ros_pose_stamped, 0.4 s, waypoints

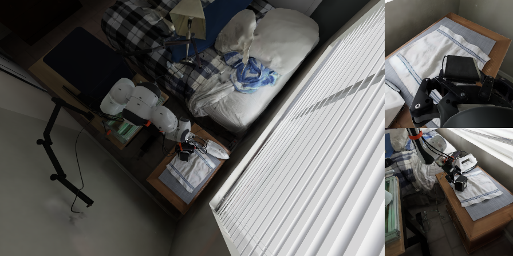R 517 -23 348, 39 -57 -72, -81 -59 3, 87. Camera 616 -35 1624, -15 18 -97, 78 62 0
pose: {position: {x: 0.5175, y: -0.0227, z: 0.3480}, orientation: {x: 0.829, y: -0.417, z: 0.326, w: 0.180}}
gripper: {position: 0.0874}

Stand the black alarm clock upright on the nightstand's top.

pose: {position: {x: 0.5153, y: -0.0232, z: 0.3496}, orientation: {x: 0.846, y: -0.382, z: 0.334, w: 0.162}}
